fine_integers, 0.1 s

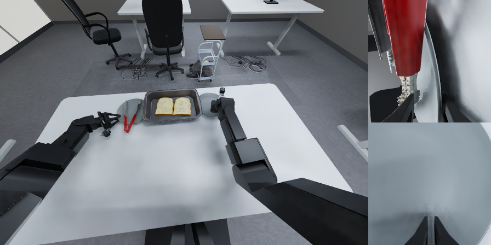R 613 -185 28, 47 -7 -88, -14 -99 0, 6. L 552 422 23, 56 -72 -41, -25 33 -91, 27. Base. Camera 215 27 562, 49 -1 -87, -1 -100 0
61307,-18479,2760,30049,-2084,7620,620,55232,42191,2320,-7616,22498,-14526,2699,0,0,0

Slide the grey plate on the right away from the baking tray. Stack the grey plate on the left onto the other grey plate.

61067,-18480,2492,30063,-2082,7548,671,55336,42110,2369,-7603,22495,-14524,2645,-1,0,4
